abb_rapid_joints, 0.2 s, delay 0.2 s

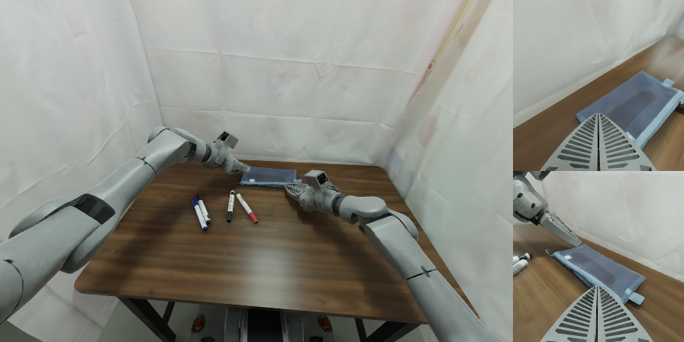R joints -76 -20 -7 -110 1 -30 27, 473 -101 23, 77 48 -42, 58 -81 13, 0. L joints 31 27 35 -77 -19 45 -34, 576 56 38, 52 -55 -66, -73 -69 -1, 0. Base. Camera -112 24 567, 78 -1 -62, -1 -100 0
T_ROB_R: MoveAbsJ [-76.0,-20.2,-7.4,-109.6,1.4,-30.1,26.9], vmax, fine, tool0;
T_ROB_R: g_MoveTo 0.0;
T_ROB_L: MoveAbsJ [30.9,27.4,34.7,-77.2,-19.2,45.4,-34.0], vmax, fine, tool0;
T_ROB_L: g_MoveTo 0.0;
Set_base [0.0,0.0,0.0];

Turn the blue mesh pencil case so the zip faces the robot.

T_ROB_R: MoveAbsJ [-72.2,-22.1,-8.2,-103.9,0.4,-25.6,28.4], vmax, fine, tool0;
T_ROB_L: MoveAbsJ [30.7,27.3,34.9,-76.8,-19.2,45.8,-34.2], vmax, fine, tool0;
Set_base [0.0,-0.2,0.0];
